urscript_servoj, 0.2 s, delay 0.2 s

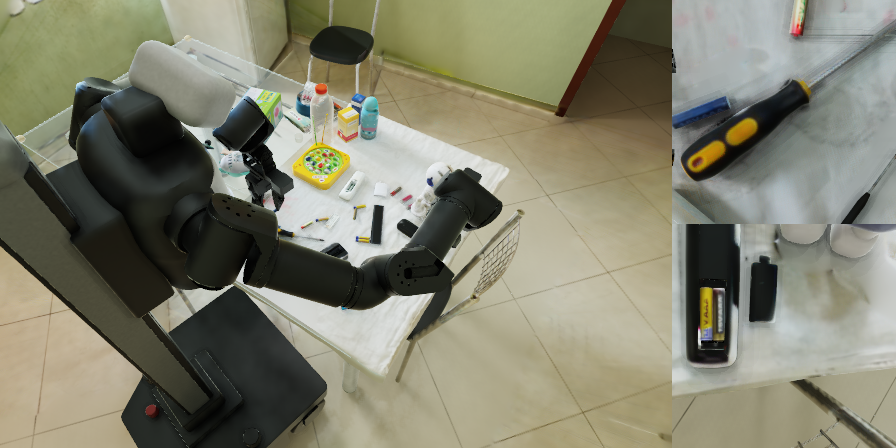R joints -58 -40 40 -66 -78 79 -22, 573 -329 106, 31 6 -95, 12 -99 -2, 46. L joints 118 138 97 -132 40 89 -22, 293 108 65, 0 -10 -99, -100 -1 0, 42. Camera -128 -625 1090, 42 44 -80, 73 -68 1
servoj([-1.0169, -0.6918, 0.6971, -1.1575, -1.3657, 1.3752, -0.3855]) # right
rq_move(127) # right
servoj([2.0578, 2.4143, 1.6874, -2.2968, 0.6977, 1.5591, -0.3844]) # left
rq_move(139) # left

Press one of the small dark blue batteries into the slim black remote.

rq_move(124) # right
servoj([2.0509, 2.4161, 1.6902, -2.2919, 0.7181, 1.5585, -0.3704]) # left
rq_move(255) # left
